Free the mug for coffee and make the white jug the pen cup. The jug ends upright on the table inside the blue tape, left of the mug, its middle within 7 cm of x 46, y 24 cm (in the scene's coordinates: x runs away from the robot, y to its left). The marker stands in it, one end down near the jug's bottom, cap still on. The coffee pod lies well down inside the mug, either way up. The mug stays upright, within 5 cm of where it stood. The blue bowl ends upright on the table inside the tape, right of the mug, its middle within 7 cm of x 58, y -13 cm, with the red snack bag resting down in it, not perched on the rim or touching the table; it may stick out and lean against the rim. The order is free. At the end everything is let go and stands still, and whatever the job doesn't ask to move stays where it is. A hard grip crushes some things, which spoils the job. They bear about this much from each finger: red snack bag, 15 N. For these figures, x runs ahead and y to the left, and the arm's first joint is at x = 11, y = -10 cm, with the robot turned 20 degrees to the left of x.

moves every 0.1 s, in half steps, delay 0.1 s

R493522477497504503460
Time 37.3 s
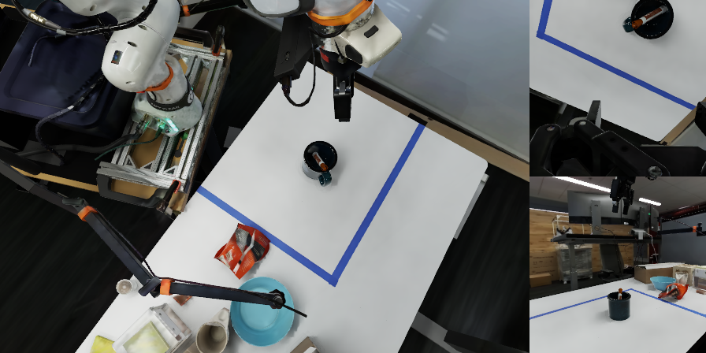C573 R541643332525596484516512598088e411566380

R485546452494508506460
R475578415490516511460
R468602385487522514463
R468616368483524517473
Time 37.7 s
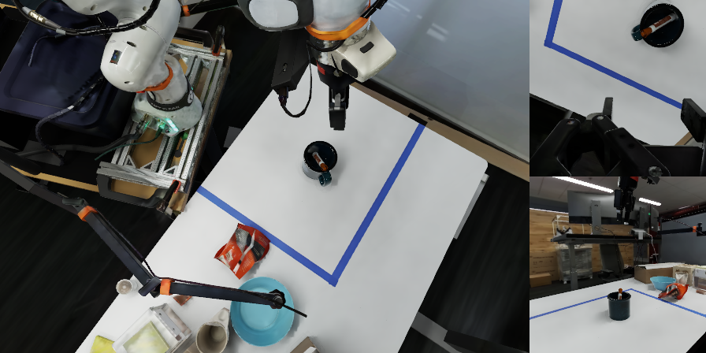C573 R538649326521596481519515597062e414565379

R472622363483524517482
R476622362483524517491
R480620364483526517500
R482618363483526517500
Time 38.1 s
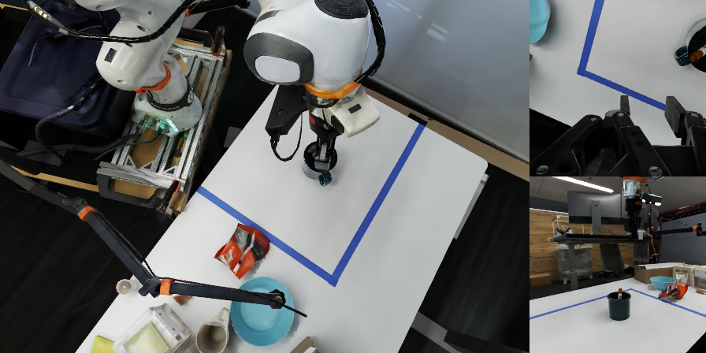C573 R532667307508596472527525593039e427563376

R485614359484526516500
R489614356484524516500
R490614352484524516500
R488616352483524517500
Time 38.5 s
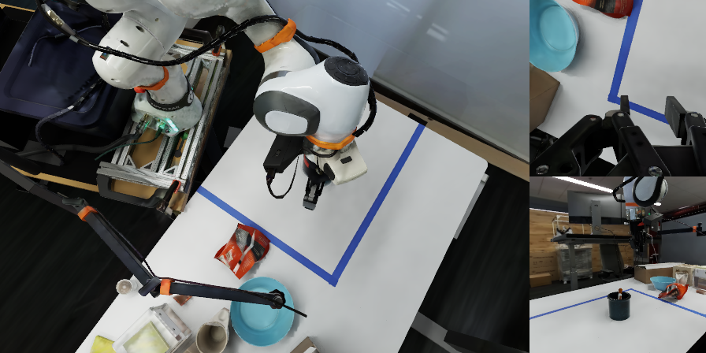C573 R526684289496593464535535587039e443564366

R487618354481526517500
R480622356481526517500
R475624358481526517500
R466624361481524517500
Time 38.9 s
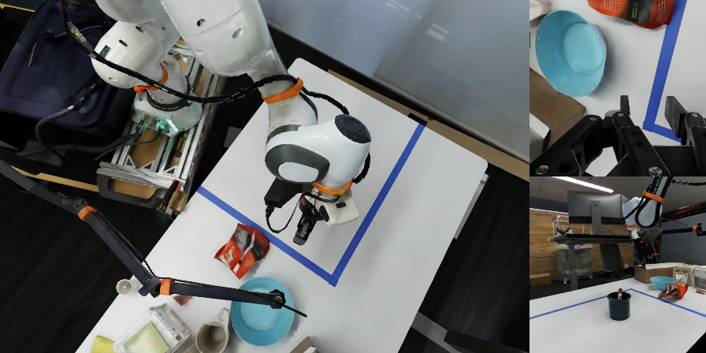C573 R520702270481589459541545579039e459571353

R461624362480524516500
R477588397483516511500
R495552430488510504500
R510520459492504499500
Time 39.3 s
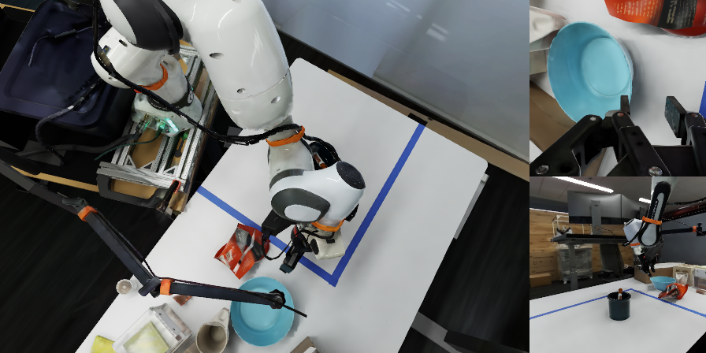C573 R513719255469584456545554571039e472581343

R515498476494502498500
R513488481
R508490484
R504494489
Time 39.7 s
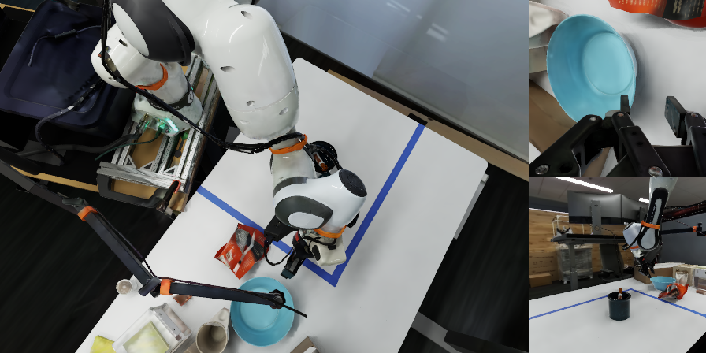C573 R514720252469583455546555570039e475584341

R500498494
R497500497
R496502499
R496502499
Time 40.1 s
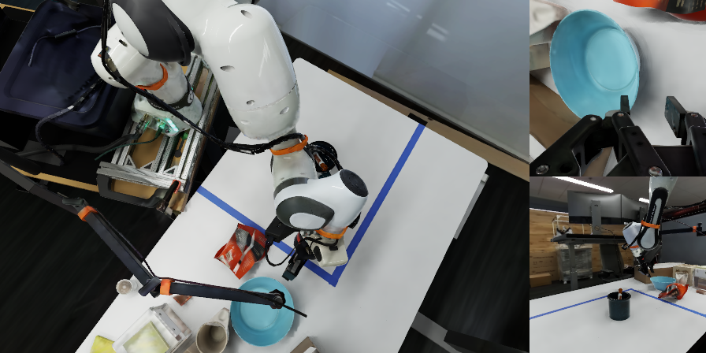C573 R515719251469583454546556569039e475584341

hold
hold
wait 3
R489532482
R477564462
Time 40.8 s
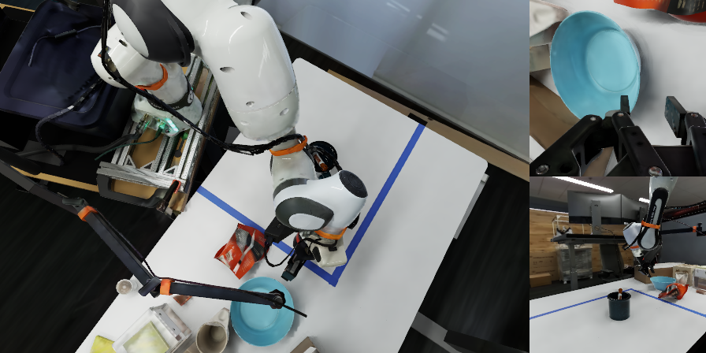C573 R514720251469583454546556569039e475585340

R471588450
R471600443
R479586450
R489568460
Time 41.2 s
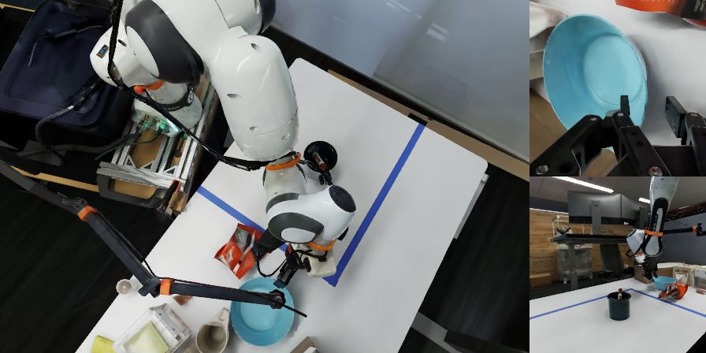C573 R509730245467583454546556569039e478591335

R501540473
R508518484
R512504491
R510498495
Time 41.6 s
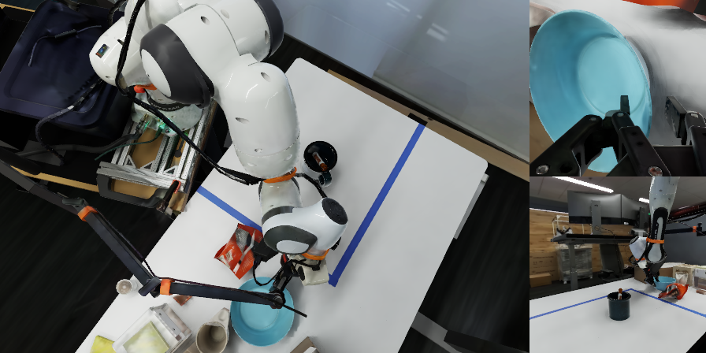C573 R507737241467583455546556569039e481597331

R510498497
R507498498
R504498499
hold
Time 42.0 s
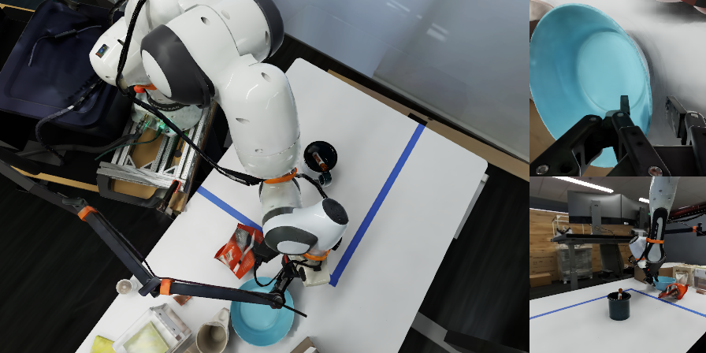C573 R508737241468583454546556569039e481597331

hold
hold
hold
hold
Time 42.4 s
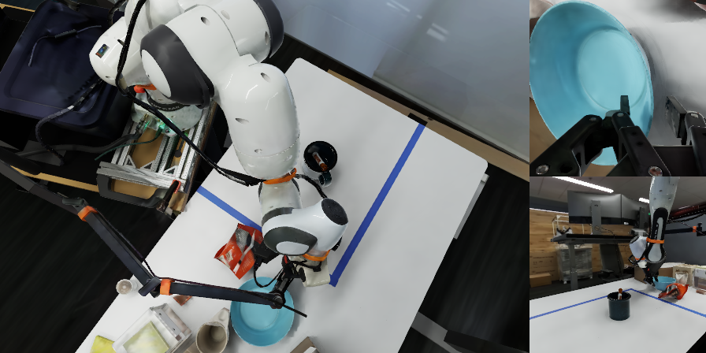C573 R508737241469583454546556569039e481597331

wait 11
R500498500500500500460
R500498500500500500460
R500498500500500500462
R500498500500500500471
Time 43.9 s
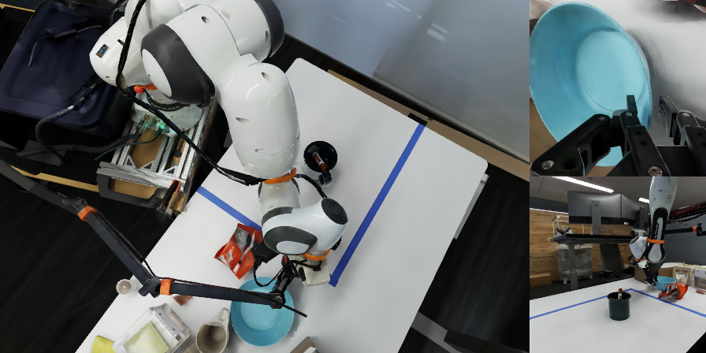C573 R508737241469583454546556569023e481597331

R500498500500500500481
R500498500500500500490
R500498500500500500495
hold
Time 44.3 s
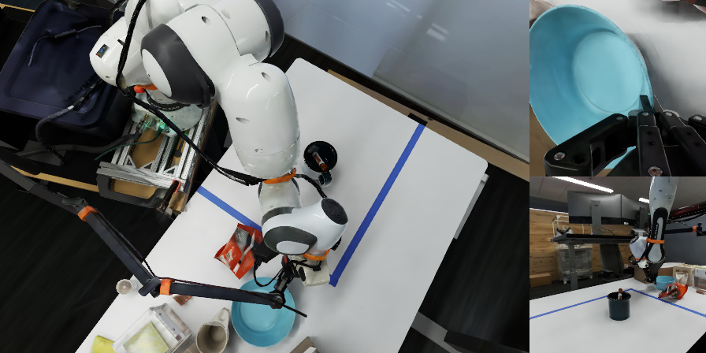C573 R508737241469583454546556569004e481597331

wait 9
R503466510
R505430517
R513406555502492501496
R515392592504488501496
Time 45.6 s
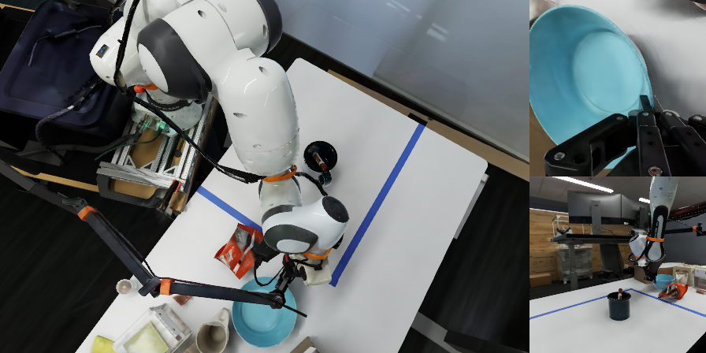C573 R509733241470583453547556569004e480594333

R511402631506480502496
R508416653505476504496
R502440666507474505496
R496456670506474502496
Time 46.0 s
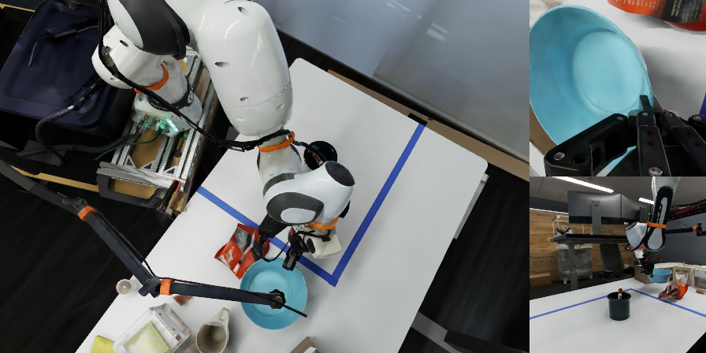C573 R514720257475584452540554574004e473582344

R490476668506474502496
R487490665504472499496
R488502661504470499496
R492510658505470498496
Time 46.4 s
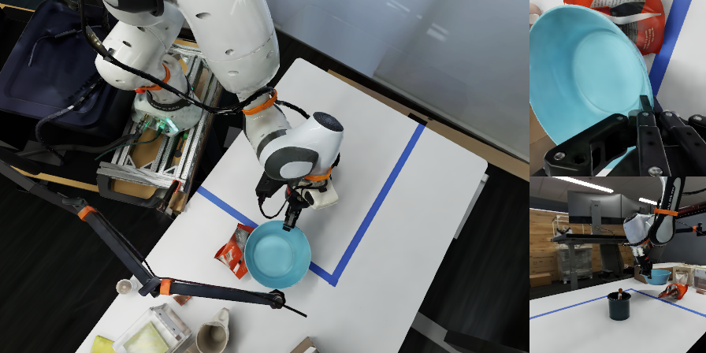C573 R514718283482585451528552581004e465573354

R497518656505470498496
R502522651505472498496
R508532647503472497496
R512542642503474497496
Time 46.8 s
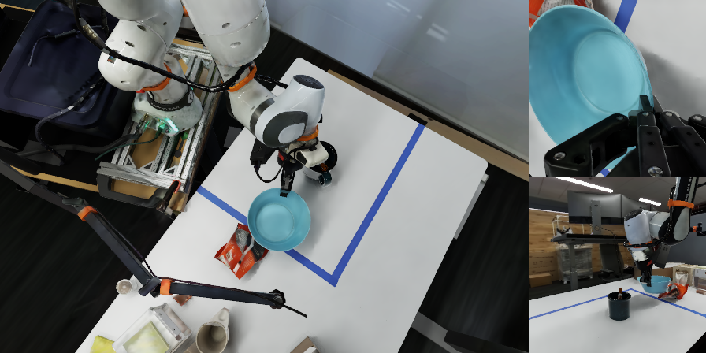C573 R513722307490587451514550586004e461570360

R512558610501480496496
R512572580501488496496
R514572545
R516570522
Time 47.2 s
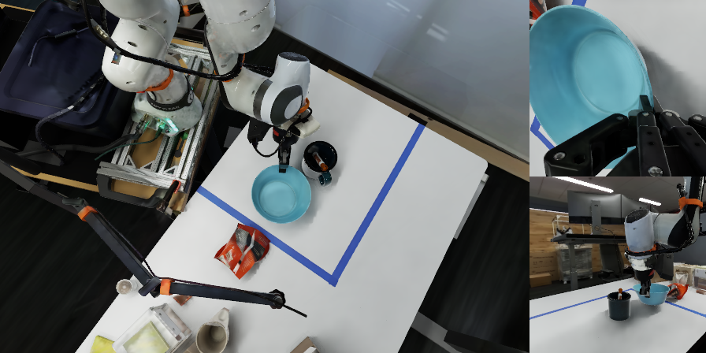C573 R512729326497587451506549587004e464570363

R520552505
R527534497
R530520493
R530514493
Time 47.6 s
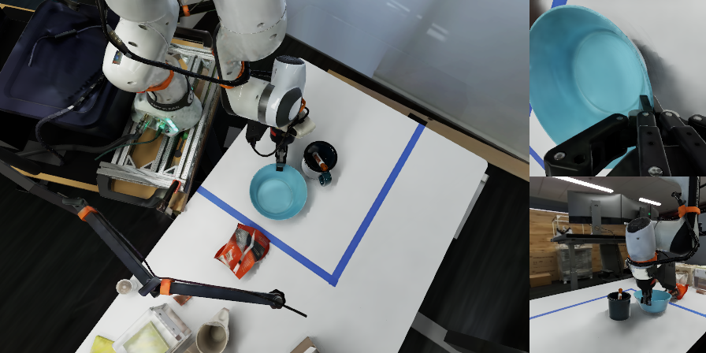C573 R511736328496588452506548587004e470574362

R528510493
R525510494
R521510495
R514510496
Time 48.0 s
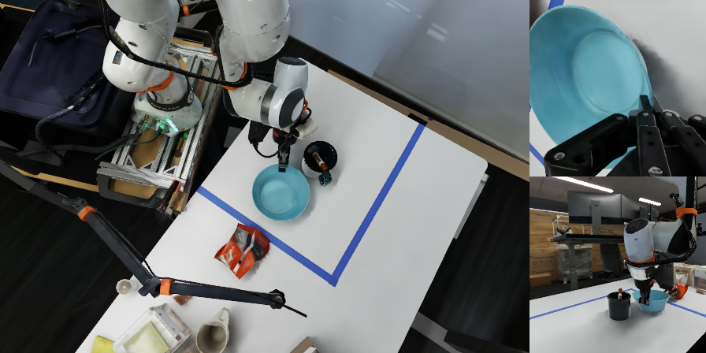C573 R513736328497588452506548587004e471574362

R507508498
R500506500
R497504501
R496504501
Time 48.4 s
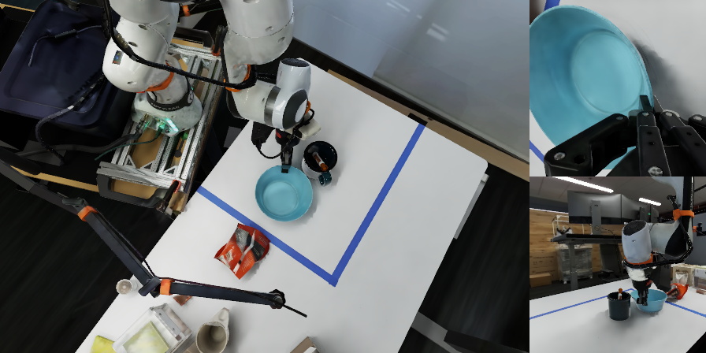C573 R515737327497587451506549587004e473575362

R496504501
R496502501501500503531
R496502501501500503531
R496502501501500503530
R498498499500500500521
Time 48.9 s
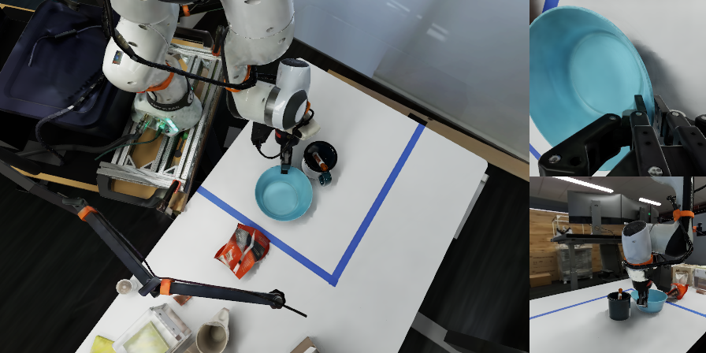C573 R515737328497587452506548587018e473576362

R501494498500500500512
R501492496
R501492498
R501492498
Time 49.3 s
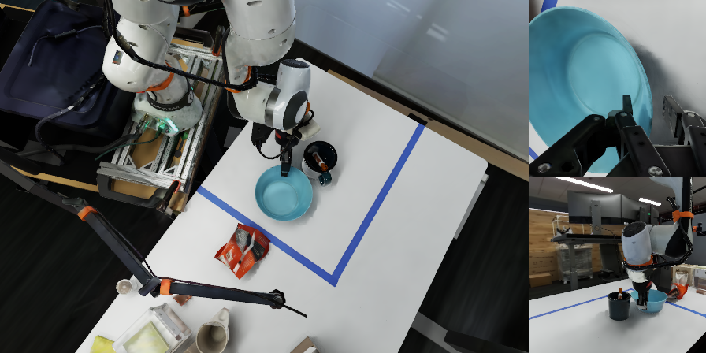C573 R515738327496587452506548587035e474576361

R498492499
R500492500
R497494501
R497494501
R495496502
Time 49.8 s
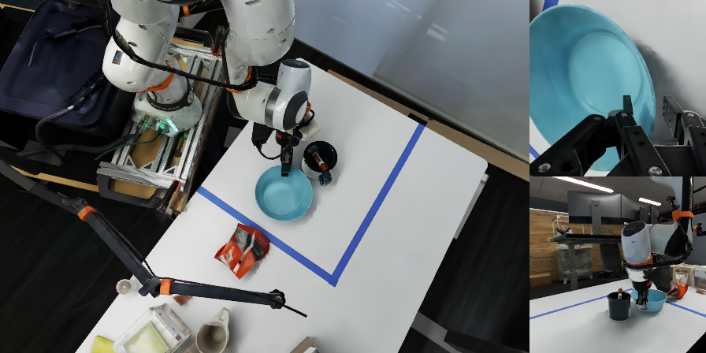C573 R515737327497587452506548587035e474576361

R495498502
R493498502
R495470515
R498440525
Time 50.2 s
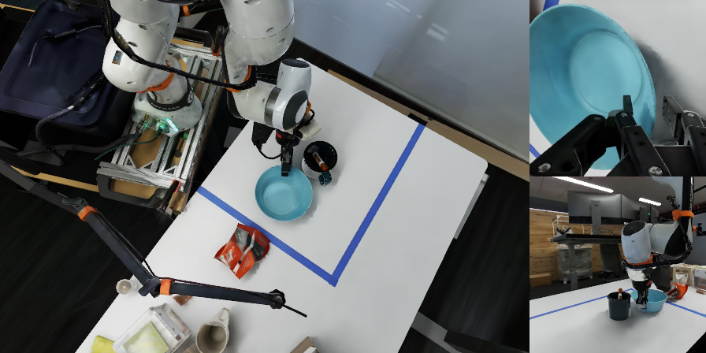C573 R515737327497588452505548587035e472575362

R487416495506512496465
R474400459509524493465
R454418408513538488467
R440442373517546487477
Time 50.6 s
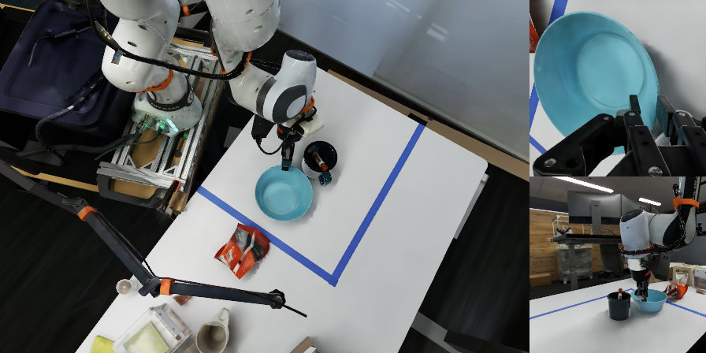C573 R515727327494590456513544589018e463570363

R435468359522550484486
R436484355524552485495
R443492355524552485500
R451494354524552485500
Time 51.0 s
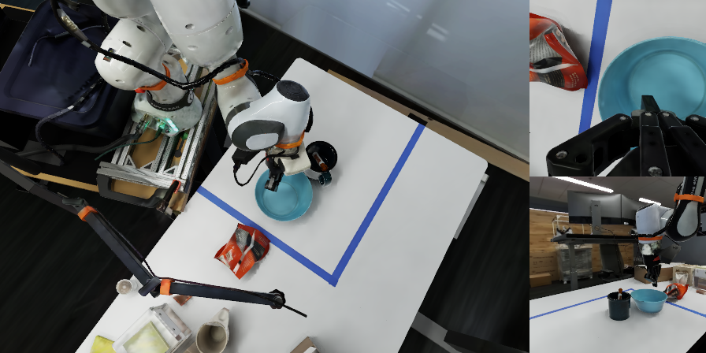C573 R504721306491595469540532586000e452567359

R459496350522552484500
R461500345522550486500
R462506343521550488500
R461510345523550489500
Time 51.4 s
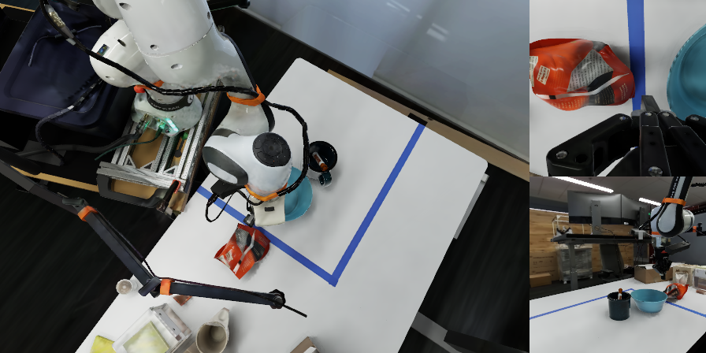C573 R496717284495598483566516574000e450568354

R479516391518534496500
R497520435513518500500
R513524475509506505500
R518524496507502505500
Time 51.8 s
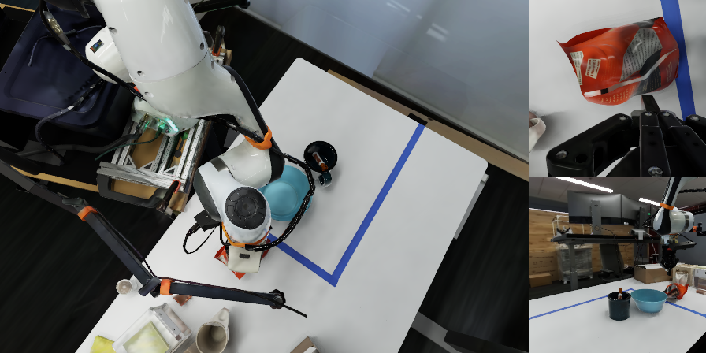C573 R490716268498600491578507562000e452570348

R517520500504500506500
R511518498504502506500
R508514496
R506510496
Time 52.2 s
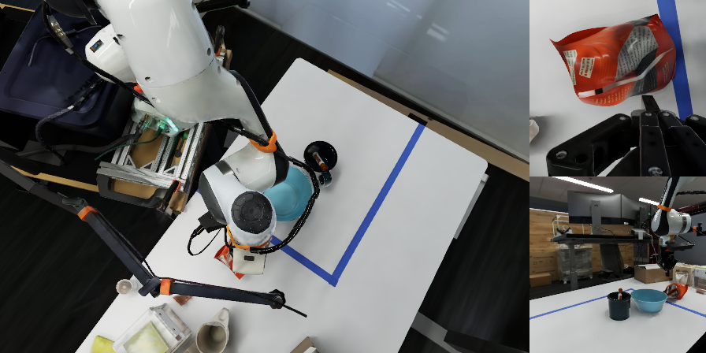C573 R491717268497600493578507563000e453571346

R505506498
hold
hold
R497496501
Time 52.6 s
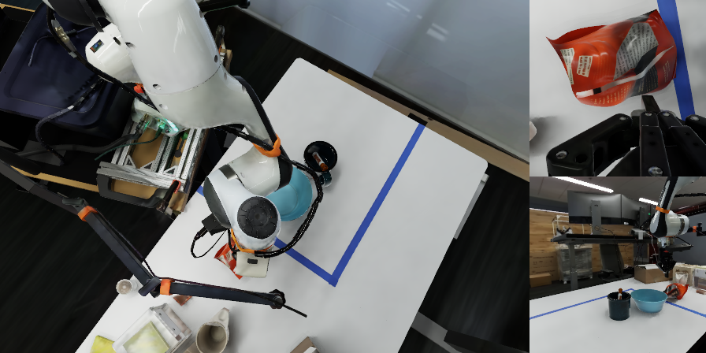C573 R492719267495600494578507562000e455573344

R496496501
R494496500
R494496500
R496496501
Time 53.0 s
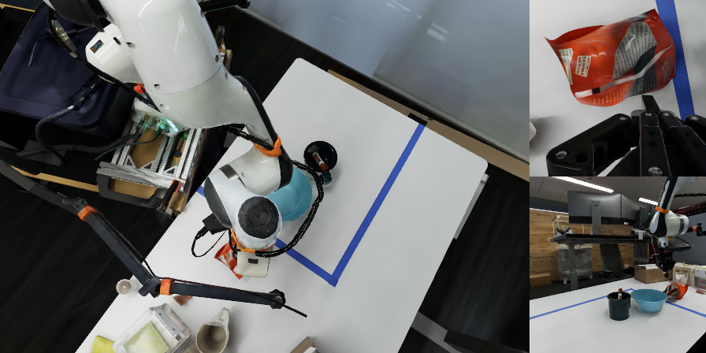C573 R492719267495600494579508561000e455573344

R497496501
R499496504
R499496504
R499496504
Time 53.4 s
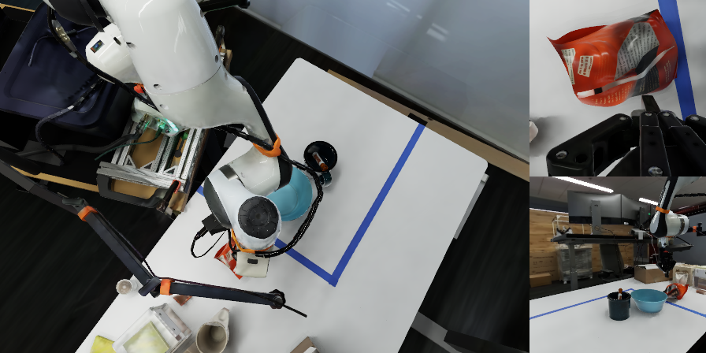C573 R492719267495600493578508561000e455573344

R499496504
R499498504
R499500504
R499500504
R499500504
hold
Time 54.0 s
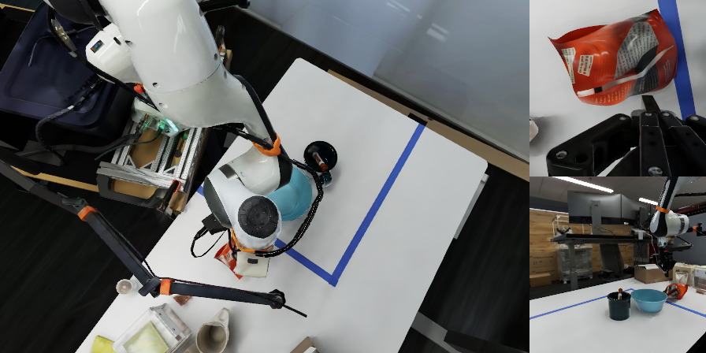C573 R492718267495600493578508561000e455572345

hold
hold
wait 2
R464508506500496500500
R427514515500494500500
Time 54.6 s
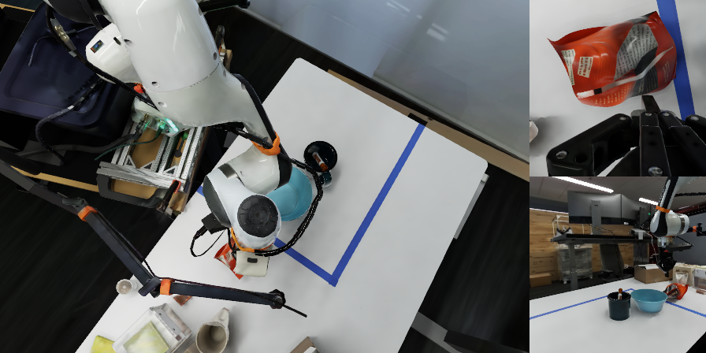C573 R492718268495600494579508561000e454572345

R384522523498490499500
R355524526496486499500
R355538526496486499500
R367548523496486499500
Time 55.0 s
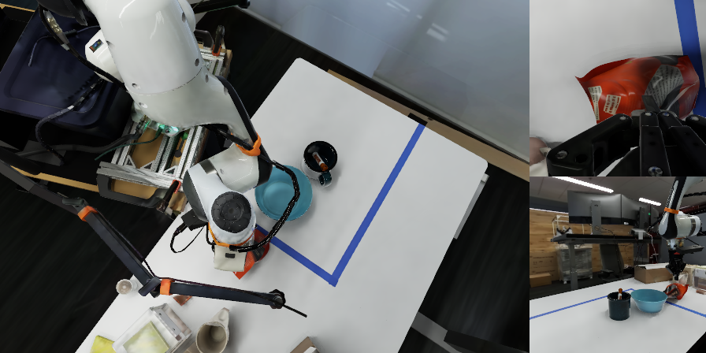C573 R476722271493600494577509563000e451571345

R415574513496486499500
R457596502496488499500
R489588458491458507500
R507574418487430519500
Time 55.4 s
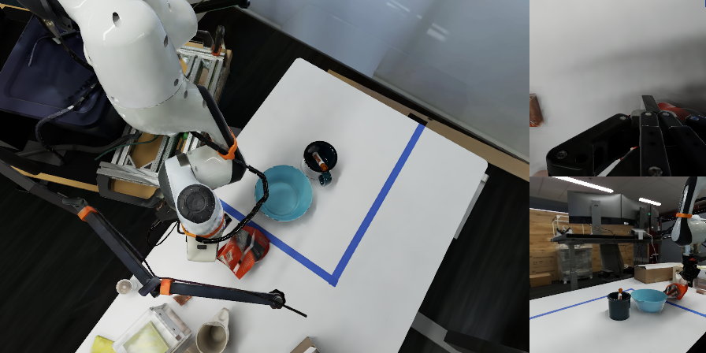C573 R462730275494600493573510567000e450572342

R523550385486404529500
R535532364483392536500
R552522362486386542500
R564518366488384547500
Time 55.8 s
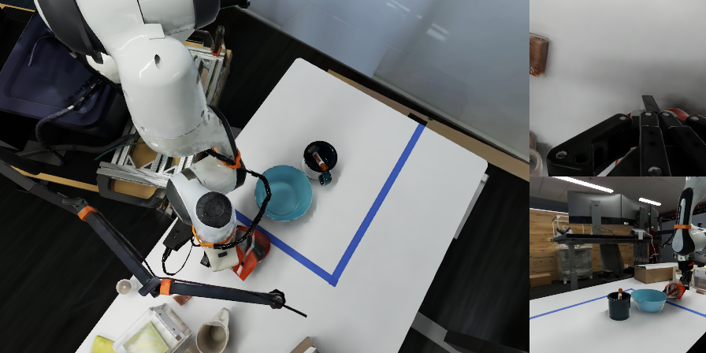C573 R465735264487598482536521591000e459579335

R580518380494384549500
R591520392499384551500
R599520410508384549500
R607520425515386548500
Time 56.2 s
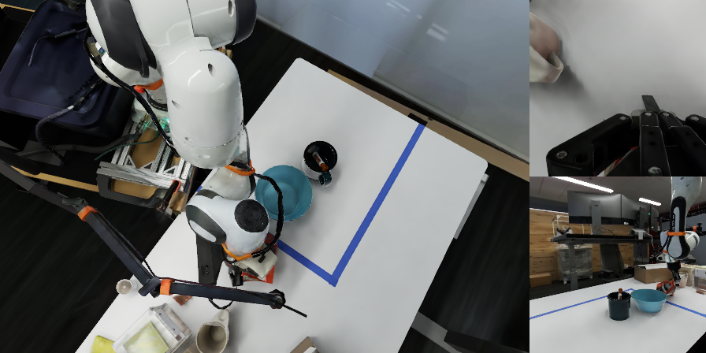C573 R477735250480593470476525594000e470586334

R614518447523386542500
R618520465530386536500
R617520488537386528500
R613520503543386523500
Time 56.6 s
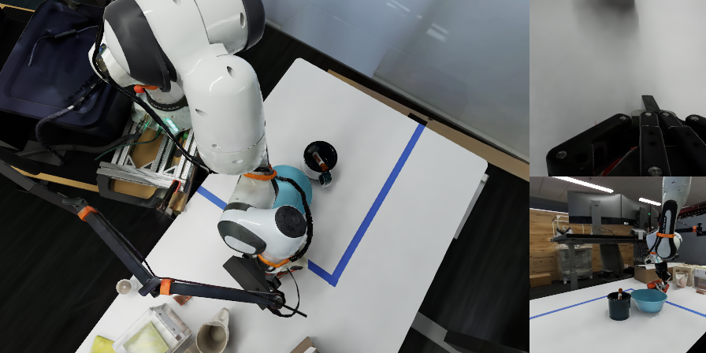C573 R494735246478592468425506566000e472589331

R601522520543394515500
R593520532544402509500
R571488516530436511540
R552454497516466514540
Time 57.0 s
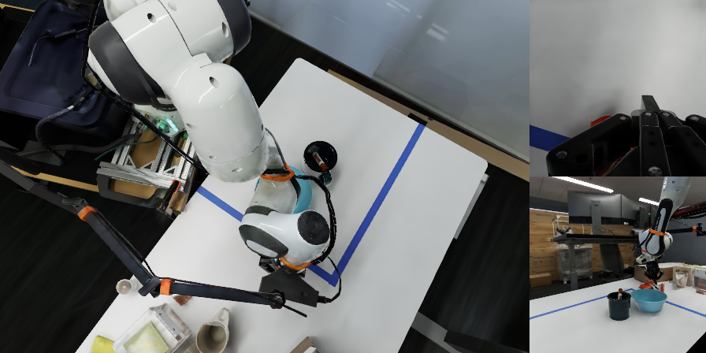C573 R508735250483596476403488520001e469590327

R564444518498496542540
R583444554485512569540
R605450600473520588540
R618464624467524594540
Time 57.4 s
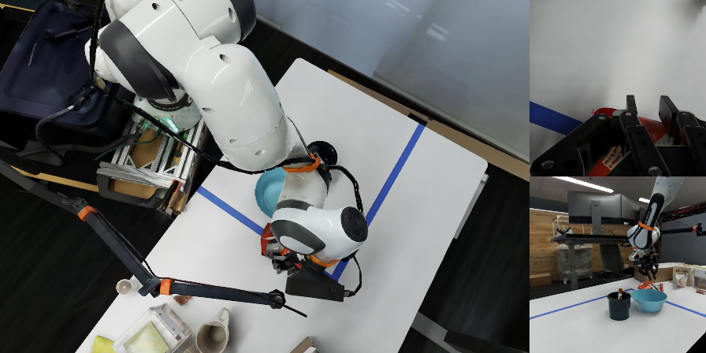C573 R514726254461589476408464517033e473590331

R592492589474518569540
R571528569476518562540
R548550557479520560533
R530554530487518544524
